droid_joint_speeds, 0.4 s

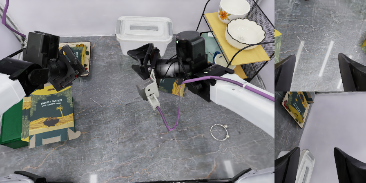R joints 29 91 63 3 -47 -99, 359 9 252, 18 94 -28, 23 24 95, 56. L joints -16 81 65 -34 -8 -46, 357 208 178, 64 -3 -77, 41 -83 38, 66. Camera -2 -8 707, 49 1 -87, 0 -100 -1

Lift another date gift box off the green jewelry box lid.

[0.18, 0.29, 0.08, 0.19, -0.03, -0.11, 0.34, 0.28, -0.24, -0.18, -0.05, 0.09, 0.41, 0.22]
